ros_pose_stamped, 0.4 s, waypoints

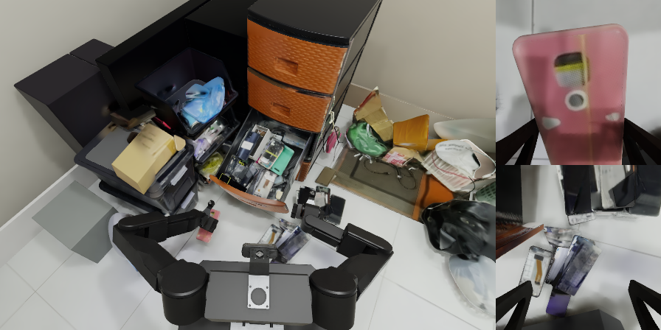R 401 -232 299, 30 -8 -95, -26 -97 0, 94. L 393 250 176, 18 -15 -97, -41 -91 6, 79. Camera -103 17 1449, 57 3 -82, 4 -100 -1
right_pose: {position: {x: 0.4014, y: -0.2318, z: 0.2988}, orientation: {x: 0.980, y: -0.127, z: 0.154, w: 0.019}}
right_gripper: {position: 0.0943}
left_pose: {position: {x: 0.3929, y: 0.2503, z: 0.1758}, orientation: {x: 0.972, y: -0.204, z: 0.106, w: 0.053}}
left_gripper: {position: 0.0795}

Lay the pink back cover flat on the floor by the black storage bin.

right_pose: {position: {x: 0.4016, y: -0.2316, z: 0.2990}, orientation: {x: 0.980, y: -0.127, z: 0.154, w: 0.019}}
right_gripper: {position: 0.0942}
left_pose: {position: {x: 0.3801, y: 0.2522, z: 0.0757}, orientation: {x: 0.988, y: -0.152, z: 0.038, w: 0.013}}
left_gripper: {position: 0.0602}
